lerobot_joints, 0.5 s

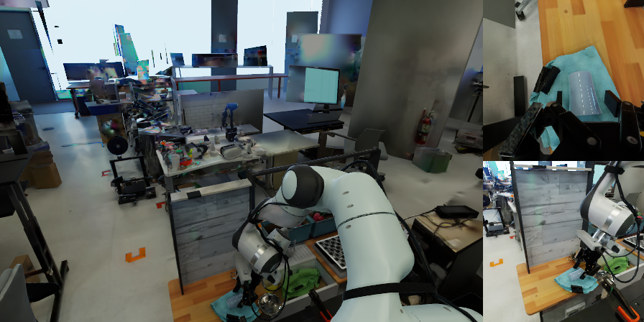R joints -15 60 18 -109 53 160 36, 534 103 50, 3 52 -85, 100 -5 1, 63. Camera -129 317 997, 85 -30 -43, -33 -94 0
{"j1.pos": -14.7, "j2.pos": 60.2, "j3.pos": 17.8, "j4.pos": -108.9, "j5.pos": 53.0, "j6.pos": 160.4, "j7.pos": 35.9, "grip.pos": 75}

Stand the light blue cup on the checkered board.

{"j1.pos": -26.1, "j2.pos": 68.8, "j3.pos": 22.4, "j4.pos": -102.9, "j5.pos": 53.4, "j6.pos": 148.8, "j7.pos": 27.1, "grip.pos": 75}
